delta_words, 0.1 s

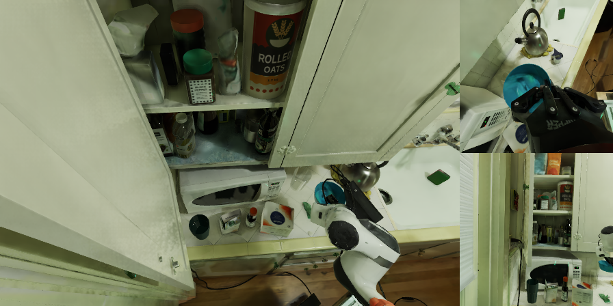R 426 816 315, 43 75 50, 53 24 -81, 8. Camera 1088, 1 82 57, 100 -1 0

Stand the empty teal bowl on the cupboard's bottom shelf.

R left 55 up 44 near 14 tipnear 1 ccw 7 tipright 1 close 8
